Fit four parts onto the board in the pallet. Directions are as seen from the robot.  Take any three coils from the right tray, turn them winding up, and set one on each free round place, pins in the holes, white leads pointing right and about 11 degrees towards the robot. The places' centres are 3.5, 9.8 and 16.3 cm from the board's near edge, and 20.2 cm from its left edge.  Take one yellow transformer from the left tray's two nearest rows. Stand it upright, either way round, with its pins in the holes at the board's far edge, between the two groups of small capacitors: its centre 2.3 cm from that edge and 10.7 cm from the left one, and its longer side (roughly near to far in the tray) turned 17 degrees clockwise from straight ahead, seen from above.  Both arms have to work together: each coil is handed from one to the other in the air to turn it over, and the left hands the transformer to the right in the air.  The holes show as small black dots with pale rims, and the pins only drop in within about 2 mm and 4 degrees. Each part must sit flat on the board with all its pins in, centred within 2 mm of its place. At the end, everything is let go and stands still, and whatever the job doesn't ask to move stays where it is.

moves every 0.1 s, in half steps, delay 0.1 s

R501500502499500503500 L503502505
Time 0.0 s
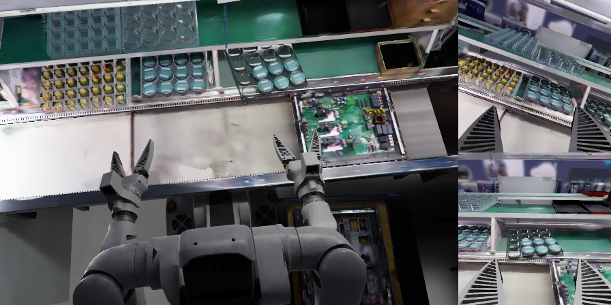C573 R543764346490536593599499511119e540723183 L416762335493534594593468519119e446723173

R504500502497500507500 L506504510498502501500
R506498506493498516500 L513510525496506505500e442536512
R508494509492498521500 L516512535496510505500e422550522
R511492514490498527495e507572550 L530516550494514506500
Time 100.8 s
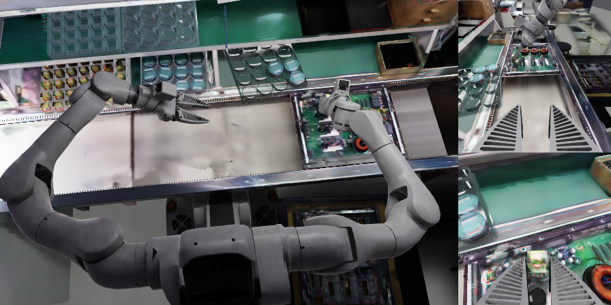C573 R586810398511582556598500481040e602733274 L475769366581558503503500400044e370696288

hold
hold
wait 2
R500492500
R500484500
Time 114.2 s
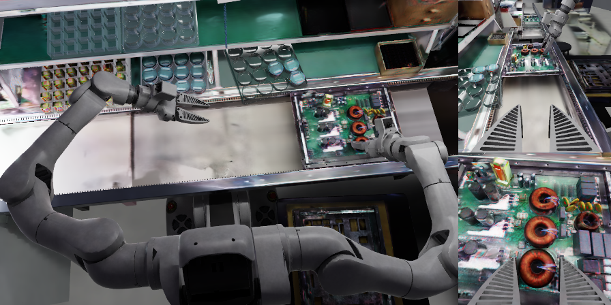C573 R615813356492591542598500519066e612718245 L475769366581558503503500400044e370696288

R497462490
R492450491498502501509
R490442492498504501509
R488434496498506501527
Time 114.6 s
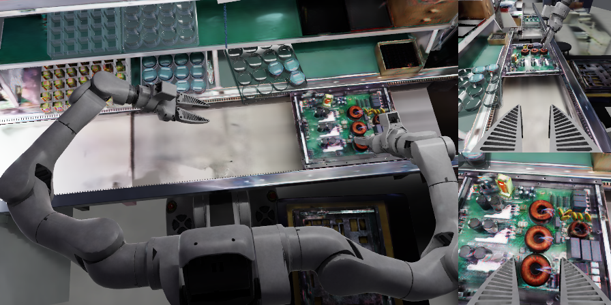C573 R615803357493590542598500518071e612717245 L475769366581558503503500400044e370696288

R486428499500508500522
R483430503500510500531
R483436503501508502521e509474511
R490450506503504501518e511464503
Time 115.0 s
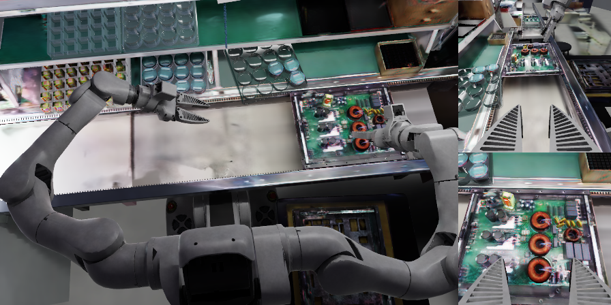C573 R613786359495589544599500511111e613716247 L475769366581558503503500400044e370696288

R494482494497502499509
R495496491497502499505
R499498494
R496500498e503490498
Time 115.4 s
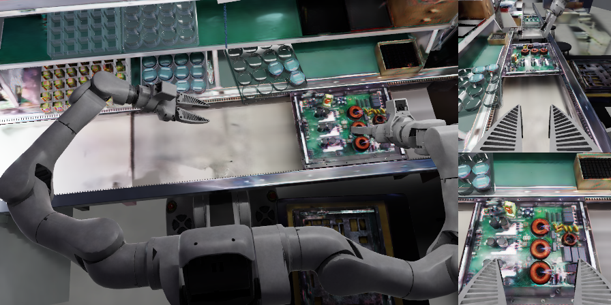C573 R613784358496590544600499510118e614713248 L475769366581558503503500400044e370696288

R496500498e502490499
R497504495
R498502497
R498502497
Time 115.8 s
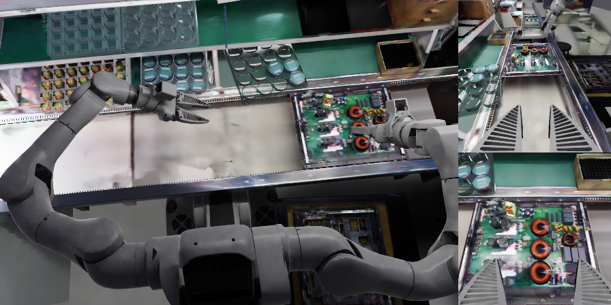C573 R612784358496590544600499510118e614712248 L475769366581558503503500400044e370696288

R496502498
R496502498
hold
hold
hold
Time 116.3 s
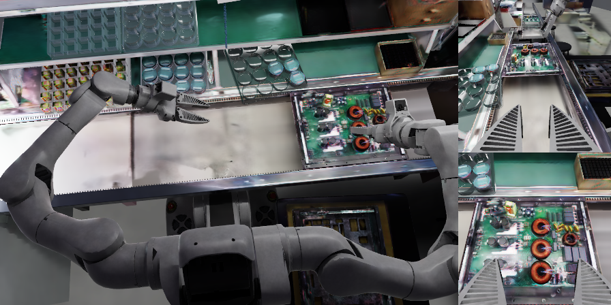C573 R612784358496590544600500510118e614712248 L475769366581558503503500400044e370696288

hold
hold
hold
hold
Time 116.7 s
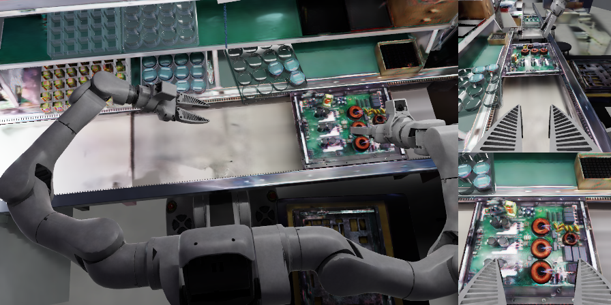C573 R612784358496590544600500510118e614712248 L475769366581558503503500400044e370696288

hold
hold
hold
hold
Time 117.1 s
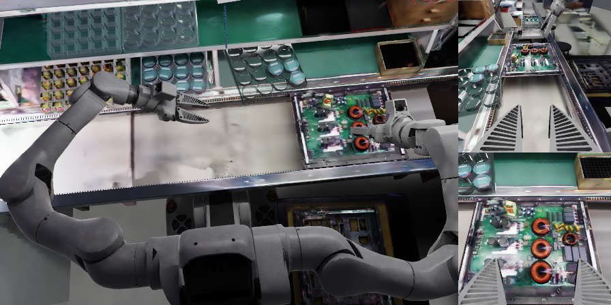C573 R612784358496590544600500510118e614712248 L475769366581558503503500400044e370696288

hold
hold
hold
